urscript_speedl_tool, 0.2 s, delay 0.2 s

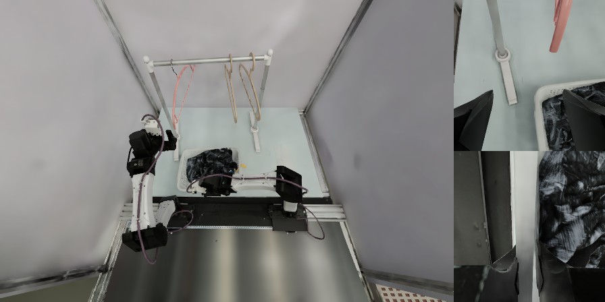R -80 880 268, -45 88 17, -3 -20 98, 13. L -302 663 460, 11 38 92, 99 -7 -9, 86. Camera 950, -1 86 51, 100 1 0

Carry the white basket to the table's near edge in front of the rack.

speedl(in_tool([0.002, -0.001, -0.002, 0.03, 0.01, -0.01]), a=5) # right
rq_move(255) # right
speedl(in_tool([0.000, 0.000, 0.000, 0.00, 0.00, 0.00]), a=5) # left
rq_move(0) # left
